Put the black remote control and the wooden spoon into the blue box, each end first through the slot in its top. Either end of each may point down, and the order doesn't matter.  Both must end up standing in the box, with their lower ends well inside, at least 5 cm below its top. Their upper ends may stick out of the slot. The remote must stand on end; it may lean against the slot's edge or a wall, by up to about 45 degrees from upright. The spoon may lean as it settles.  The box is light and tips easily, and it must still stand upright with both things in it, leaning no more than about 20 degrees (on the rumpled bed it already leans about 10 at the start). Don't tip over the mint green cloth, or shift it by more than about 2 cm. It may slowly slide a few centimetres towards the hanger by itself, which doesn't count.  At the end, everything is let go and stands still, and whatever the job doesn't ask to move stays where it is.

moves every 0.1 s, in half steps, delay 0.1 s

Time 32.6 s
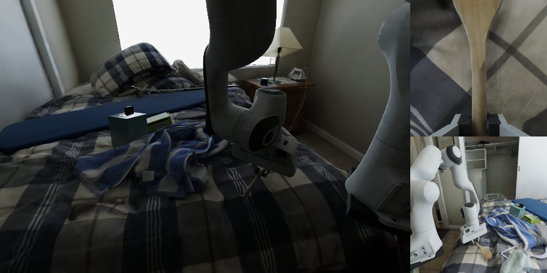C527 R545603385504599510580503440013e530456336

R476348508489524530490
R469346508488526532490
R459336512487530534490
R443328519488532536490
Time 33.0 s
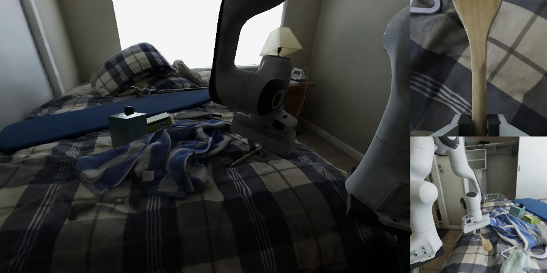C527 R539584388492600505570509430013e549436345

R437324525489532539490
R429332529489534541490
R425342533489534541490
R417360539489534541490
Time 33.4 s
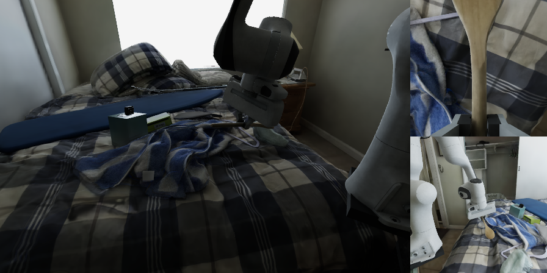C527 R527563394476597502556516419013e573422346

R407376546488534538490
R410402549489530534490
R414422551491526529490
R419438550491524524490
